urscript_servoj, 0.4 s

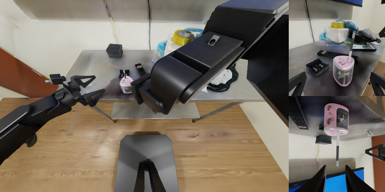R joints -87 5 96 -133 2 89 62, 426 56 170, 68 51 -53, -61 79 -2, 29. L joints -14 -58 -4 114 52 -27 3, 450 235 134, 64 -76 -3, -76 -65 1, 98. Torso joints 40. Base. Camera 220 25 423, 50 0 -87, 0 -100 0
servoj([-1.5134, 0.0915, 1.6678, -2.3153, 0.0382, 1.5505, 1.0809]) # right
rq_move(181) # right
servoj([-0.2512, -1.0203, -0.0777, 1.9893, 0.9105, -0.4741, 0.0561]) # left
rq_move(4) # left
set_torso([0.040])
set_base([0.000, 0.000, 0.0000])

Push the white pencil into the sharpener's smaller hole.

servoj([-1.5608, 0.0916, 1.6714, -2.3202, -0.0790, 1.5052, 1.1842]) # right
rq_move(179) # right
rq_move(1) # left
set_base([0.000, 0.000, -0.0005])
